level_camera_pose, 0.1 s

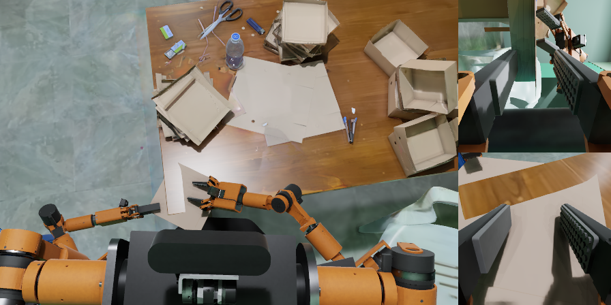R -97 1320 271, -79 57 23, 27 0 96, 46. L -219 1334 219, 98 0 20, 0 -100 -1, 34. Camera 1337, 1 96 29, 100 -1 0
R476830318421557523527500596046 L445833305598500520500400499034

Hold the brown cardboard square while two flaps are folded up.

R476830318421557523527500596047 L445833305598500520500400499036
